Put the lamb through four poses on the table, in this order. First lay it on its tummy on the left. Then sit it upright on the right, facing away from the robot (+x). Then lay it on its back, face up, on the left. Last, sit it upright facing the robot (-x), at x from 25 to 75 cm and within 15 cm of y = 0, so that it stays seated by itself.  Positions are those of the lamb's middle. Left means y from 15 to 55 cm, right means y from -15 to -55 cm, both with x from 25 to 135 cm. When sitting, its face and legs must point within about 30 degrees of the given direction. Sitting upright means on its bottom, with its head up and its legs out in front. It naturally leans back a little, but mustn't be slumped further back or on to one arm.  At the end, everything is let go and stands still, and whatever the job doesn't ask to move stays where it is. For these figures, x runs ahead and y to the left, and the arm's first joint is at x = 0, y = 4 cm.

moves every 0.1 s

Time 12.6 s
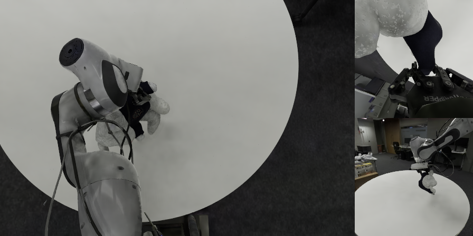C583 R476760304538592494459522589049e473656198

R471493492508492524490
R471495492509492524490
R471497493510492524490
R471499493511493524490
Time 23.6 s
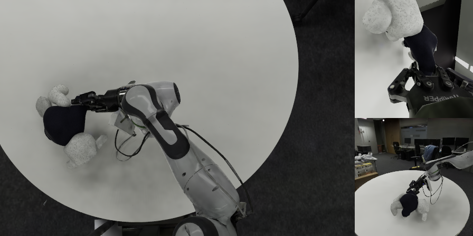C583 R417777297405530494469406516050e517702202

R531460487504493471490
R531465486504493471490
R532468485504493472490e472423481
R532470486503493472490e469429480
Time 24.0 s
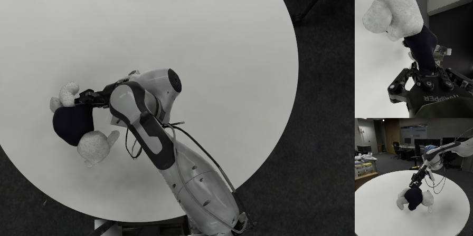C583 R425767296416554491445416505050e513681198

R533471487503493472490
R535475488504493471490
R536477489505493471490
R536480490505494471490
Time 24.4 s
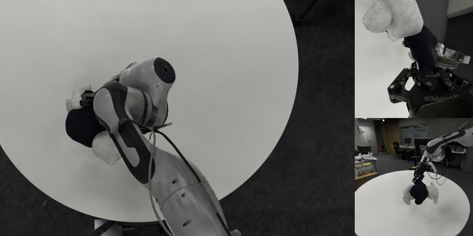C583 R434759294434574489426433493050e505666193

R536482490505494471490
R536484491505494471490
R536486492506494472490
R535488493506495472490
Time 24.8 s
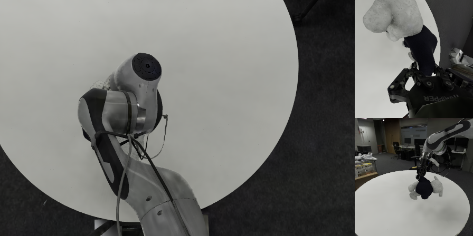C583 R442756293452587491414452483050e498657189

R534490494507495472490
R534493494508495472490
R534495496509494472490
R534498497510494473490
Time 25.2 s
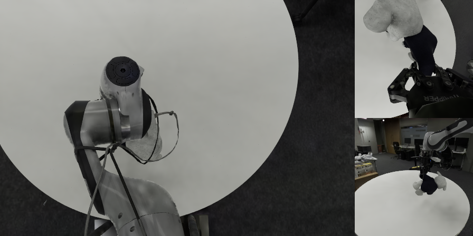C583 R453755291480598495407479471049e489649183

R533500498510495473490
R533502499511495474490e463480483
R532504499511494474490e465483484
R531505499512494474490
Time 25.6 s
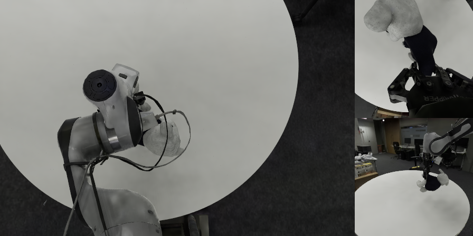C583 R464758290505600503408506462049e481645180

R530506499512494474490
R530508498513493475490
R529511498513493476490
R528514499513493477490
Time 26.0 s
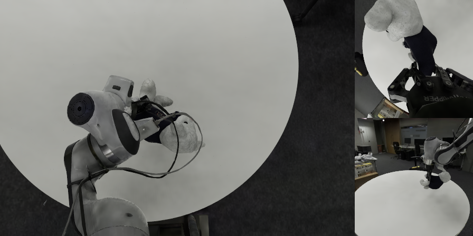C583 R474762289530594514417533455049e476643178

R527515499513493477490
R525517500513492478490
R524518501514492479490
R522521502514492480490
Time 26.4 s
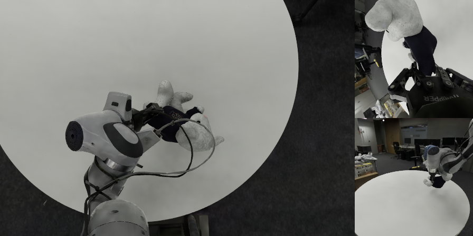C583 R485768287551582528433558453049e476643180

R521525503513492480490
R520528503513492480490
R521530504513492480490
R521531506513492480490
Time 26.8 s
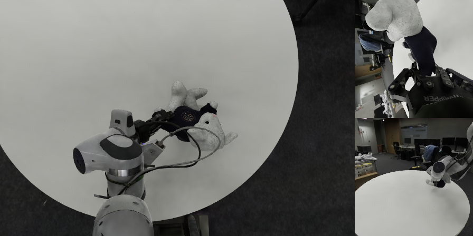C583 R495776285564564541454576454049e477647184

R521531507514492480490
R520532507514492480490
R517532508514492481490
R509526508511494487490
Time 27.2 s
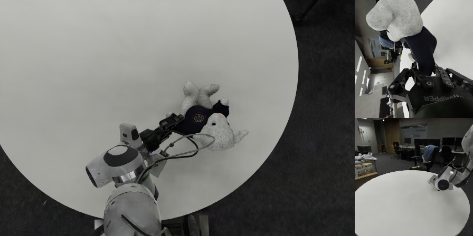C583 R504783285572546551474587459049e480653192

R503526509509495492490e499527531
R499523510508496495490e497525526
R497519511507497495490
R496518512507497496490
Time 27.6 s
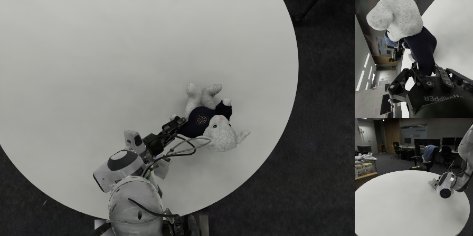C583 R507790284574537556483591462049e481659199

R495517512506498497490
R495516512506498499490
R495515511506498499490
R495514511506498499490
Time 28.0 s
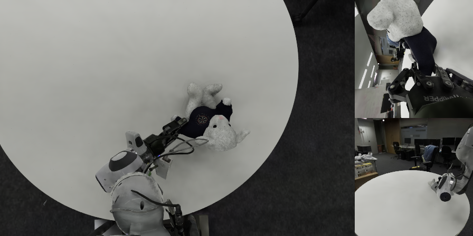C583 R508794284575533557487592464049e481663203

R495514510505498499490
R494513510505498499490
R493510510505498500490
R492508510505498501490
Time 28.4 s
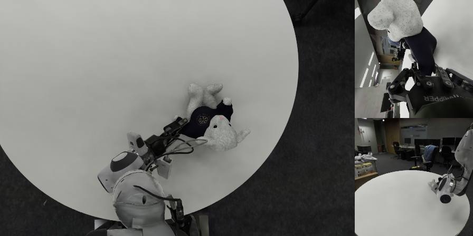C583 R509796284575531558489593464049e482665205

R492506510505498501490
R492504510505498501490
R492504509504499501490
R491504509504499501490
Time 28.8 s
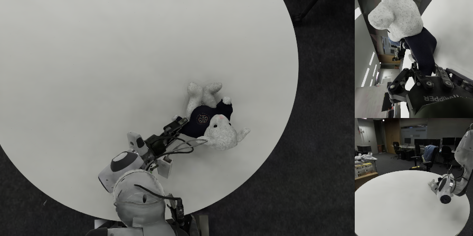C583 R509796285575530559489593465049e482666205

R492504508503499501490
R494504505
R497504502
R500503500
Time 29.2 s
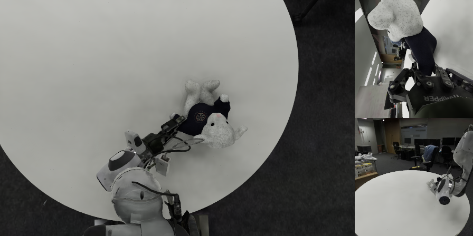C583 R507797287574529560490594468049e481667206

R500503499
R500503499
R500503498
R500503498499500501523
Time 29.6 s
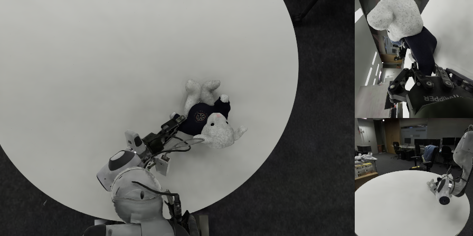C583 R507797287574528561490594468049e481668207

R500503498499500501523
R500503498499500501523
R501502498500500501516
R501499500500500500506
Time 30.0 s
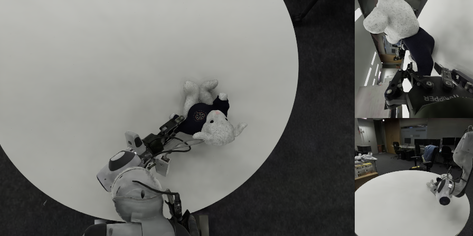C583 R507798286574529560489594468072e481668207

R501498501
R501497501
R501497501
R501497501
R501497500
R501498500
R500498500
R500498500
R500498500
R500498500
R500498500
R489491491
R479484483499501501500
R470479474
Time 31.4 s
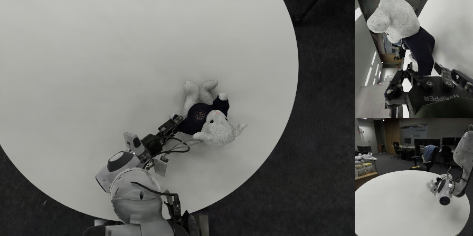C583 R504797285574530561488594468072e480666205

R478460480498505506500
R490442490497508509500
R508438505495511514500
R521440514494513517500
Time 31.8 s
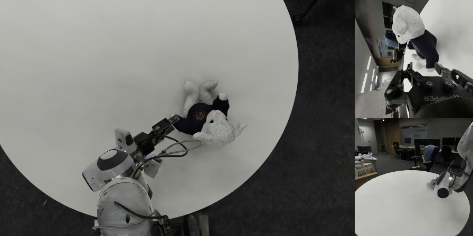C583 R501784285574540554476591467072e478656197

R529458519493514519500
R530476522493514520500
R527494524492514521500
R524506525492515522500
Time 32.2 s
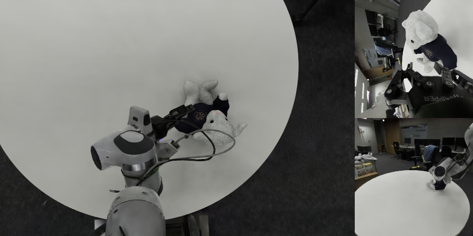C583 R511773291571557541454582467072e480649188

R522511526492515522500
R520515527492515523500
R519518527492515523500
R519519526492514524500e527525520
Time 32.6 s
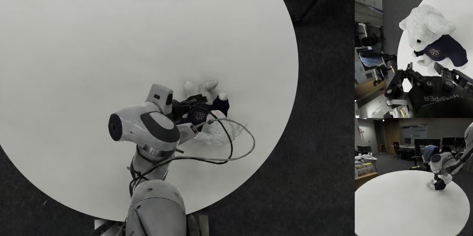C583 R518772296564571529436570470072e485651188

R518519524492514524500e527527520
R517519522492514524500
R516519518491514524500
R515520516491514525500
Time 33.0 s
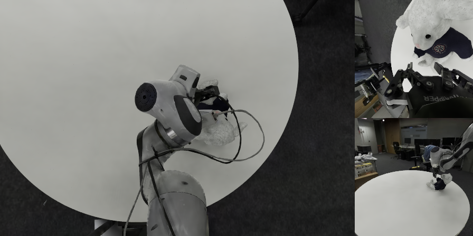C583 R525773302550585516418553477072e491656191

R514520512491514525500
R512520509490514525500
R510519506490514525500
R508519505490514525500
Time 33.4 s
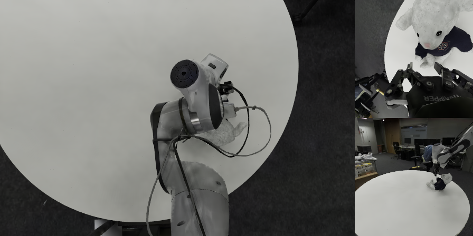C583 R533774304530595504405530489072e500663194

R506518503490514526500
R505518501490514527500
R503518499491514527500
R503518499491514528500
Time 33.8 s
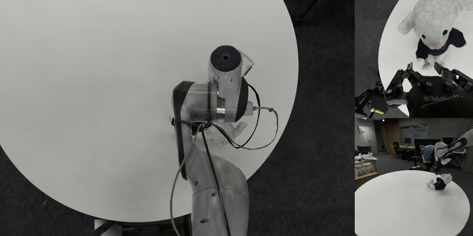C583 R538775303512599495401512501072e506671196

R501517498492513527500
R498516498493512525500
R495515498493510522500
R491514500495506517500
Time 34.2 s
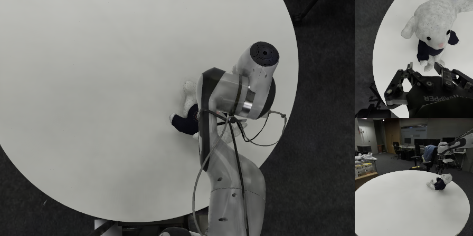C583 R543776302490599489401492515072e512681198

R489513500495505516500
R488512498495505516500
R490511496495506517500
R491511496495506517500
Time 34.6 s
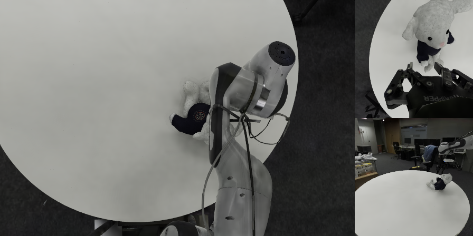C583 R544777301481598488403484521072e514686200

R489511498496504514500
R487512500497502511500
R484511501497500509500
R482510500497499507500
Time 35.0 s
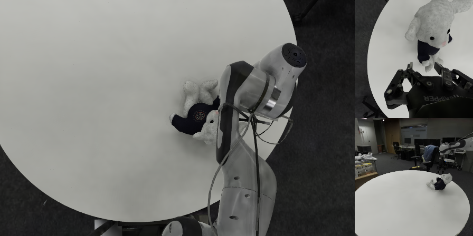C583 R546777301474596488406478525072e515691201

R482509500497499507500
R482509499497499506500
R486509499498499505500
R492507499499500503500
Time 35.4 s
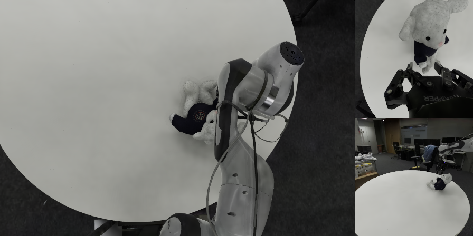C583 R542779301470594486407474525072e514694203

R497504499
hold
R501498498
R501497499
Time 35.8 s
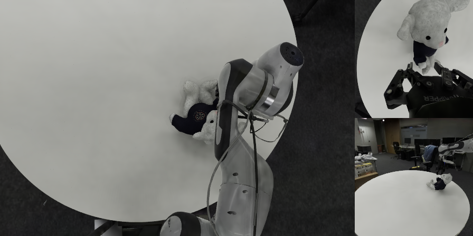C583 R542780301469594486407473525072e514695203

R501498498e497497501
R500498498
R501499497
R502499498
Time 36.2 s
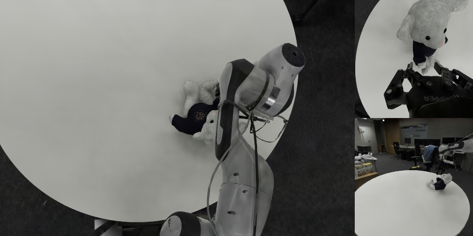C583 R541780301467594487408471525072e514695203

R502498498
hold
hold
hold
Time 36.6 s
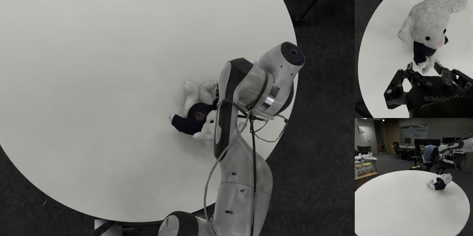C583 R542779301469594486407473525072e514694203

R499502499
R499502500
R500502501
hold
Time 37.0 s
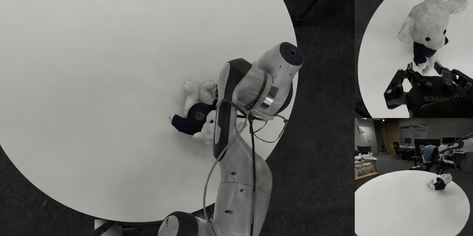C583 R542780300469594485407474525072e514694203

hold
hold
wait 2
R497514500499498503506
R495524499499496504506
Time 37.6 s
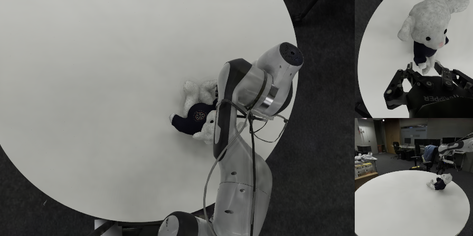C583 R542780301469594486407473525073e514694203

R493532499498495505505
R494529501498497504500
R494526502499498503500
R495522502
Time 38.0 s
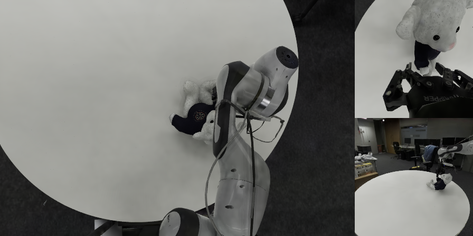C583 R540787299467593483407470521078e514698204

R496519502
R496517503
R496516502
R496516502
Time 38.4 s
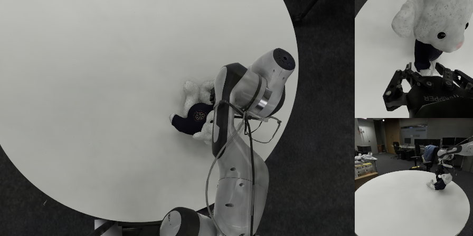C583 R538791299466592483407470521078e514699204

R497515501
R497515501
R498515500
R498512501
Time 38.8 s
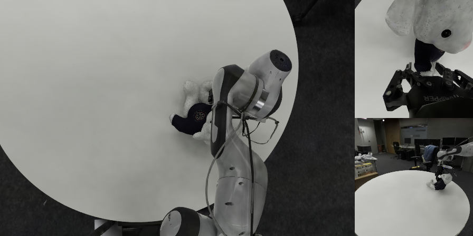C583 R537794299466592483407470520078e514699204

R500509501
R500507502
R501506502
R501506502
R500506502
